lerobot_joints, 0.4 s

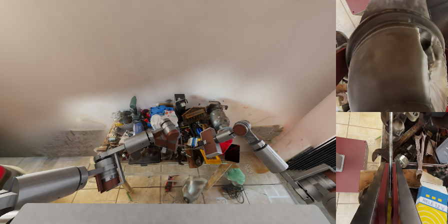R joints 135 -61 -128 -88 73 82 -60, 451 -177 196, 12 58 -81, 98 5 18, 2. L joints -123 -110 153 -62 -21 94 135, 473 20 120, 0 0 -100, 32 95 0, 81. Torso joints 364. Base. Camera 61 0 881, 73 1 -68, 1 -100 -1
{"right_j1.pos": 134.5, "right_j2.pos": -60.9, "right_j3.pos": -128.0, "right_j4.pos": -88.4, "right_j5.pos": 72.6, "right_j6.pos": 82.0, "right_j7.pos": -59.9, "right_grip.pos": 3, "left_j1.pos": -123.1, "left_j2.pos": -109.7, "left_j3.pos": 152.5, "left_j4.pos": -62.2, "left_j5.pos": -20.6, "left_j6.pos": 94.5, "left_j7.pos": 134.9, "left_grip.pos": 97, "t1.pos": 363.9, "forward.pos": 0.0, "left.pos": 0.0, "turn_left.pos": 0.0}

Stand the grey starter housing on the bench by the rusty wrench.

{"right_j1.pos": 134.5, "right_j2.pos": -60.9, "right_j3.pos": -128.0, "right_j4.pos": -88.4, "right_j5.pos": 72.6, "right_j6.pos": 82.0, "right_j7.pos": -59.9, "right_grip.pos": 0, "left_j1.pos": -122.4, "left_j2.pos": -109.8, "left_j3.pos": 152.8, "left_j4.pos": -59.6, "left_j5.pos": -20.0, "left_j6.pos": 91.7, "left_j7.pos": 135.5, "left_grip.pos": 48, "t1.pos": 363.9, "forward.pos": 0.0, "left.pos": 0.0, "turn_left.pos": 0.0}
